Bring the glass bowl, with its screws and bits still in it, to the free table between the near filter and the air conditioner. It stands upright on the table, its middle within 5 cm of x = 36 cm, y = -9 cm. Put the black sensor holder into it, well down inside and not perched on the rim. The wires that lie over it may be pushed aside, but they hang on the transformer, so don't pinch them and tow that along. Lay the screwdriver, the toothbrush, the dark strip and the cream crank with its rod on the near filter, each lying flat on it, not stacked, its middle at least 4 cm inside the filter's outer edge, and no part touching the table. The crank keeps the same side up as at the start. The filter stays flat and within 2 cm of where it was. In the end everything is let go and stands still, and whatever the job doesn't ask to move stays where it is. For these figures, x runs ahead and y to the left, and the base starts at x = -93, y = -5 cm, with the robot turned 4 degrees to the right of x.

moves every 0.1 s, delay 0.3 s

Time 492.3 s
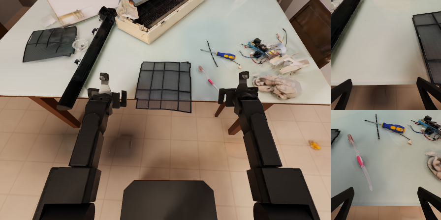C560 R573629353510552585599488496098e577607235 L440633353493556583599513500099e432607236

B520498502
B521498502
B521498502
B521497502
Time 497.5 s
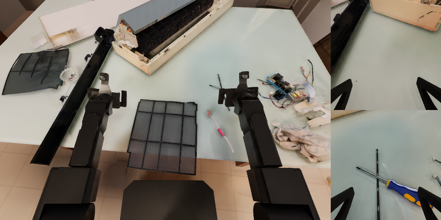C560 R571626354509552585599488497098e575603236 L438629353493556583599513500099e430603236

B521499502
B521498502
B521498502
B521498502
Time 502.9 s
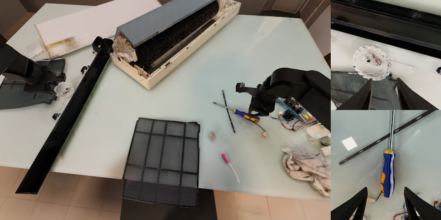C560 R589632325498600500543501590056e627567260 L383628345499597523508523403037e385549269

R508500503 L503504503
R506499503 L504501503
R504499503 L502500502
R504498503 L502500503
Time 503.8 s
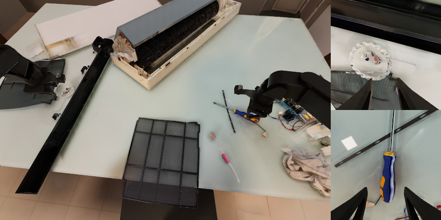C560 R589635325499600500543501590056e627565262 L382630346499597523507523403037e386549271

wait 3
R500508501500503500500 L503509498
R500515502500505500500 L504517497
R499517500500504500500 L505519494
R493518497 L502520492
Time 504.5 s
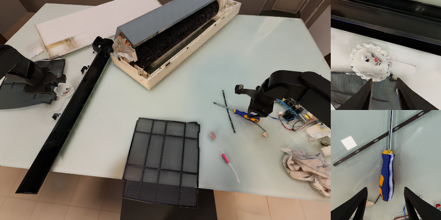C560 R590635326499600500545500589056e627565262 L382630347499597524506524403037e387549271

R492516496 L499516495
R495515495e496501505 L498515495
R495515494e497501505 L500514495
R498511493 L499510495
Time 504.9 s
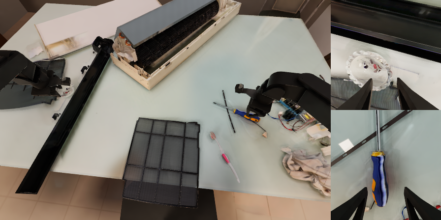C560 R591638328499600503549498587056e627566263 L383635347499597524506524403037e389551272

R498506499 L499510495
R497507500 L499511496
R498507499 L500510496
R495507498 L500509496
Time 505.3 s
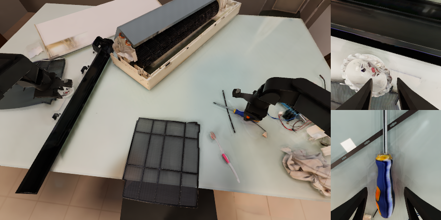C560 R590643326499600501548500588056e626566263 L383638347499597524506524403037e390553274

R493507498 L499508497
R493507498 L498506496
R493506498 L500504497
R494504498 L500503497
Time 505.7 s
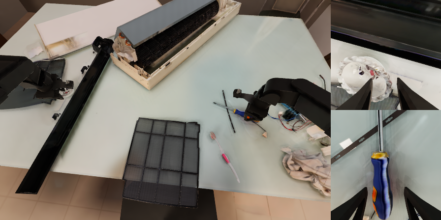C560 R591644326499600501549499587056e626566263 L383640347499597523506523403037e391553274

R493504498 L500503497
R493504498 L500502497
R493504498 L500502498
R495503498 L500502498
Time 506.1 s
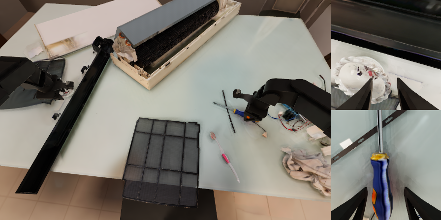C560 R591644326499600501549500587056e626567264 L383641347499597523506523403037e391553275

R498503497 L500502498
R499502498 L500502498
L500502498
hold
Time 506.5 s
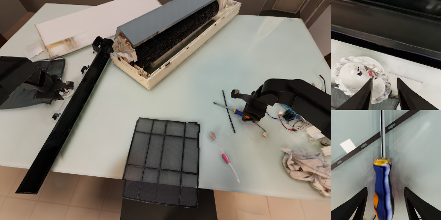C560 R590645326499600501549500587056e625567264 L383641347499597523506523403037e391553275

hold
hold
hold
R500500500500500500460 L500500500501500500463
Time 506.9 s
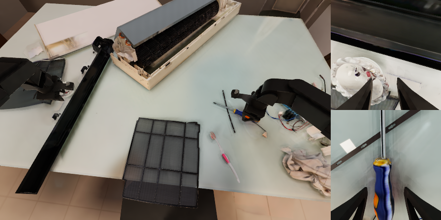C560 R590645326499600501549500587056e625567264 L383641346499597523506523403037e391554274

R500500500500500500460 L500500500500500500464
R500500500500500500460 L500500500500500500479
R500500500500500500473 L500498502501500500493
R500500500500500500473 L500498502501500500493
R500500500500500500473 L500499501500500500493
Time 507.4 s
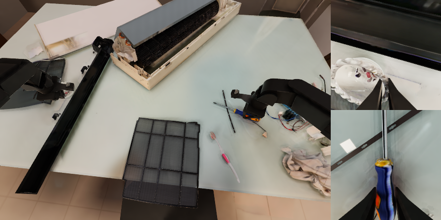C560 R590645326499600501548500588028e625567264 L383642346498597523506523403008e391554274

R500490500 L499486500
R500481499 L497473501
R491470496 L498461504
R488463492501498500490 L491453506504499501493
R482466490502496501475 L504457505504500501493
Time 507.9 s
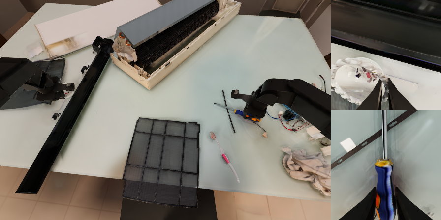C560 R589643325499600499548501588028e626567264 L385640344499598519506519402008e390553273

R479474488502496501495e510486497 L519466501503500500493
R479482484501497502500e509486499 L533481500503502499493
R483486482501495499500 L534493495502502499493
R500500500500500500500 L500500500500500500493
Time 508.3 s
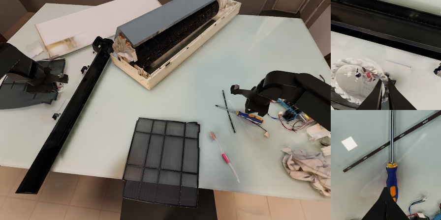C560 R582632322499600500548501588000e628564262 L387626345497598521508521403008e386551269

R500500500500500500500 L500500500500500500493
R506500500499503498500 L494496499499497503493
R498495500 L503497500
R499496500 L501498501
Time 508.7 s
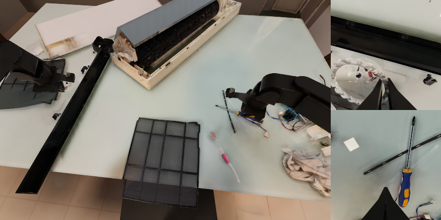C560 R580632318501600498546502589000e629563262 L391625343495598520507520402008e386554266

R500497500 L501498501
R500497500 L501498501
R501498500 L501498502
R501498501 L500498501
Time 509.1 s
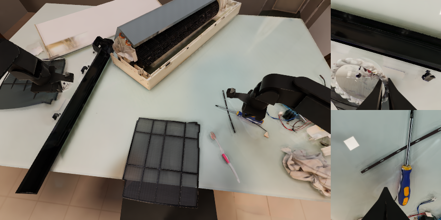C560 R579631318500600498546501589000e629563262 L392625343496598520508520402008e386554266

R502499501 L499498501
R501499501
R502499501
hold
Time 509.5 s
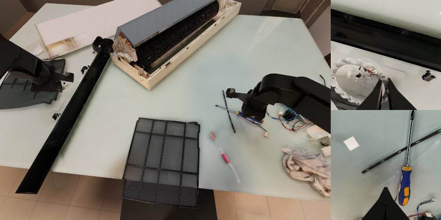C560 R579631317500600499546501589000e629563262 L392625343496598520508521402008e386554266

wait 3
R510501505501498500527
R520503509501496500527
R532507514501498499540
R536511515501499498534e505485506
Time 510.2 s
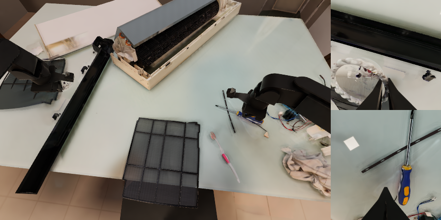C560 R579631317498600499543502590006e630562262 L392625343496598520508521402008e386554266

R524509508500500498522e503489506
R518512504499500497508
R511518502
R510518502
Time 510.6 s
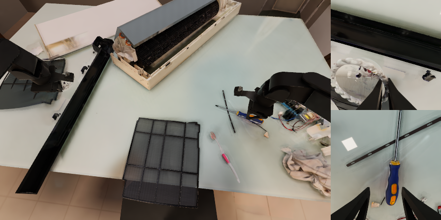C560 R589633323498600501540500591054e631559263 L392625343496598520508521402008e386554266

R501517501
R497516500
R496515498
R498514497
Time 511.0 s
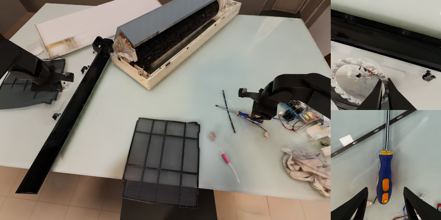C560 R593637324499600501541499591054e631558264 L392625343496598520508521402008e386554266

R498512496
R497512496
R496513496
R496512495
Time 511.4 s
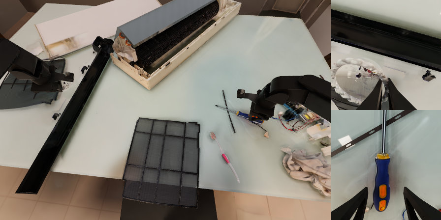C560 R593640325498600502541499591054e630559265 L392625343496598520508521402008e386554266

R496512495
R497512496
R497511495
R496508495
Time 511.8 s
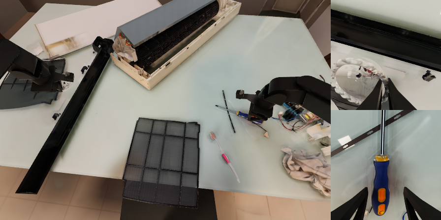C560 R593641325498600502541499591054e629560265 L392625343496598520508521402008e386554266

R497507495
R496507496
R496507496
R497505497
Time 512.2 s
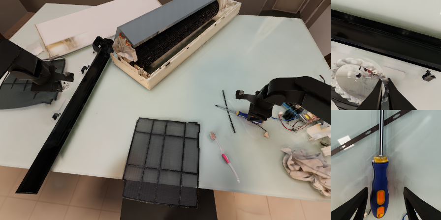C560 R593642325498600502541499591054e629560266 L392625343496598520508521402008e386554266

R499504497
R501503497
R500503497
R500502497
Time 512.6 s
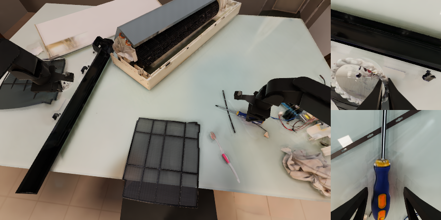C560 R592643325499600502540499592054e628561266 L392625343496598520508521402008e386554266

R500502497
R500502498
hold
hold
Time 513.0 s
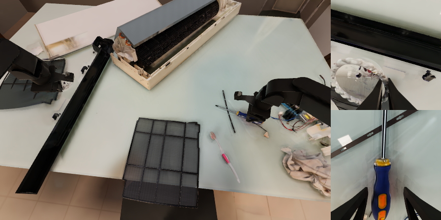C560 R592643325499600501540499592054e628561266 L392625343496598520508521402008e386554266

hold
R500502497500503500500
R501504495500507500500
R500502494500504500460
R498497498500501501460
R499495502501500501460
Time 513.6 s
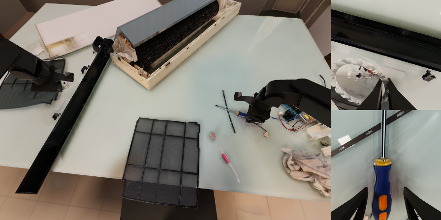C560 R593646323500600501544499590054e628561265 L392625343496598520508521402008e386554266

R499496502501500501471
R500496503501500501471
R500496502501501501471
R499484502 L512501498
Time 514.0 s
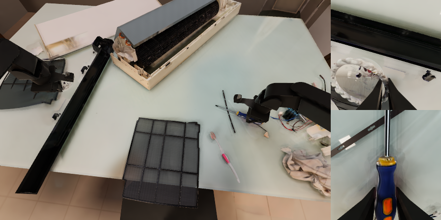C560 R593646322500600500545500589030e628562264 L392625343496598520508521402008e386554266

R498473501 L523501496
R493467498502498500490 L537502497501501497493
R485466494502497500490 L542502499501502497493e505512498
R482473495502497501490 L534500500502502497493e502503500
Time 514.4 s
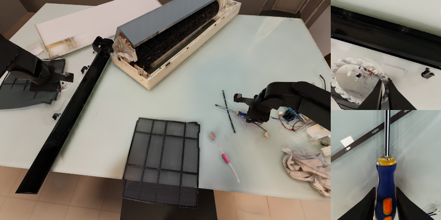C560 R592642321499600499545501589030e629561263 L393624341493598519509520402008e386556265

R480479493502497502490 L524499497
R480482488501497501490 L530500494
R477484485501496500490 L539501495
R474487484501497501490e502494502 L547502496500502497493
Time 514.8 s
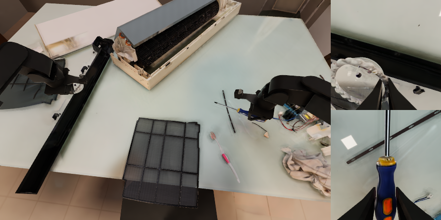C560 R586632318500600500543500590030e632558261 L405625340494598520508520402008e388561264

R472491483501497502490e501494505 L546501497501502497493e509509504
R474493481500494499490 L542500496501501497493e507506504
R474491487501495500490 L537501492
R471493487502496501490 L539501495
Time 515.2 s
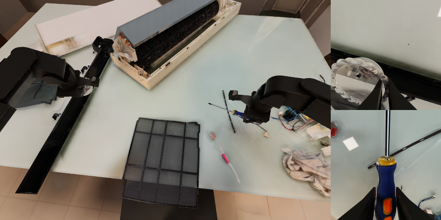C560 R576629310499600499541501591030e632558261 L420625338496598521510521403008e391566263

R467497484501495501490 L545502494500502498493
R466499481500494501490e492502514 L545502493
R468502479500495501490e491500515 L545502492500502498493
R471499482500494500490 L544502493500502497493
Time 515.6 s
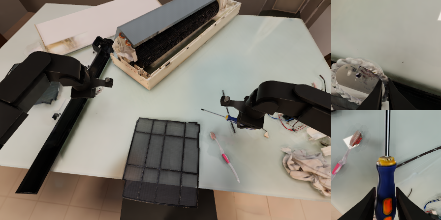C560 R568626306500600501538499593030e631560262 L431624336494598521509521403008e394570265

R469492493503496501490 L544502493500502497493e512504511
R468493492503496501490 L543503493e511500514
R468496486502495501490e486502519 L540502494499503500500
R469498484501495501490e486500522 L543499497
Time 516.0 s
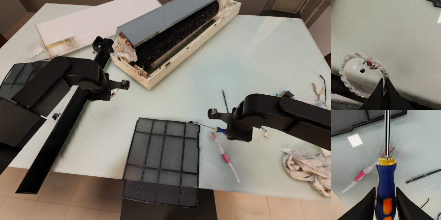C560 R557628297500600499535501594030e628562265 L447625334496598521510521403000e400574267

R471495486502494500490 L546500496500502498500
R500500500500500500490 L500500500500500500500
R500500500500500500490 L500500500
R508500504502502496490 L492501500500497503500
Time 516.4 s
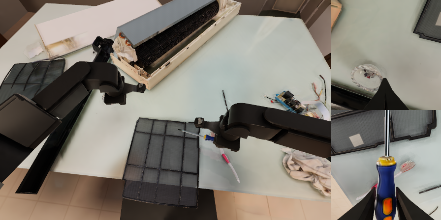C560 R547628290501600499532501595030e623565269 L460626332494598521509521403000e404576270

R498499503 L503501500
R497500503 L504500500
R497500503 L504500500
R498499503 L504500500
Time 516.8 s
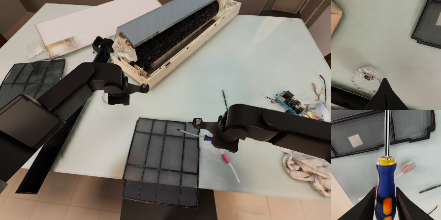C560 R547628289501600499532501595030e622565270 L459626332493598521509522403000e405576271

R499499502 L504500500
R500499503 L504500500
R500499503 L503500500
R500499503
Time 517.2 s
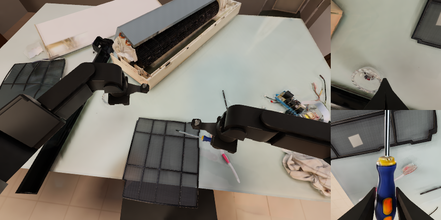C560 R547628289501600499532501595030e622566270 L459626332494598521509522403000e405576271

R500498503
R500499502
hold
hold
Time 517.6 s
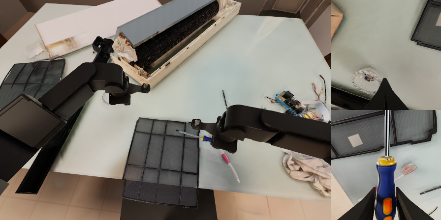C560 R547628289501600499531501595030e622566270 L460626332494598521509522403000e406577271

hold
R489497495 L492501501500501499514
R479494489500498501490 L484502502500501499509
R467495481499495503490e480507518 L472503503500500500517
R466497477499495502490e477506521 L460504504500499502510e474477496
R469498480500494501490 L455504504500498503517e473475495
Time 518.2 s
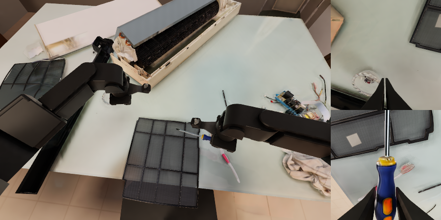C560 R544627289502600500532499595030e619567272 L462626332498598521507521403010e404575271

R467499481500495502490 L456502505501499503512
R468504478499496501490e470511517 L464508504500499502514
R468507476498496501490e468508519 L467513504500499502509
R471508479499494501490 L473519505499498502505
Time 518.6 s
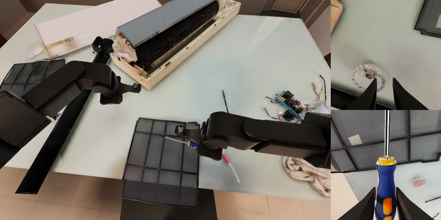C560 R531626283501600501527498596030e609571279 L451627334501597523506523403029e399571270

R471509485501496501490 L479523504498497502500
R476514483499497500490e470508512 L484522503499497502500
R479517482498497500490e472503514 L491518501
R488514487499496498490 L497515499
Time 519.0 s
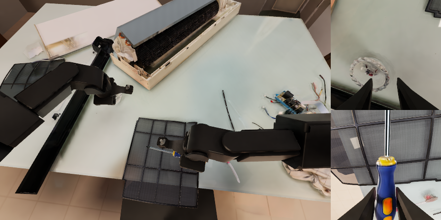C560 R519629276499600502522498598030e598575284 L445632336501597524506524403037e397569269

R493512497 L498514498
R496513498e489495510 L497512499
R499514496e488492512 L496512498
R500509499 L497510498
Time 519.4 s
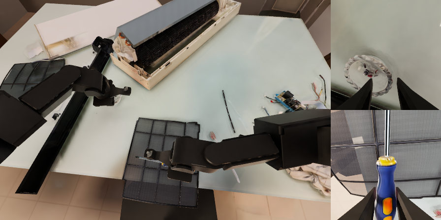C560 R512634270498600501518500598030e588577288 L443637338500597524506524403037e398570269

R501508500 L497508498
R502510498e494494508 L496508498
R502511497e491492510 L496508498
R502507501 L497508498
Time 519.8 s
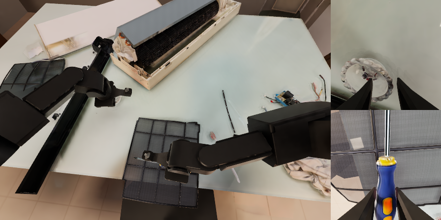C560 R511637270498600502518499598030e585575291 L443639338500597524507524403037e399570270

R501506500 L497508498
R502506498 L497507498
R502504497e497497503 L497506498
R501503496e497497503 L496505498
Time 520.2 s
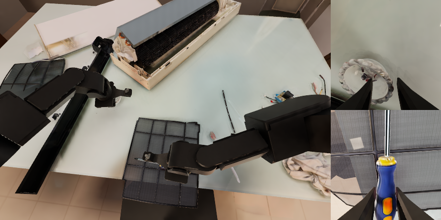C560 R511640270499600501518499598030e583573294 L443640338500597524507524403037e399571270

L497504498
L497504498
L497504498
L497503498
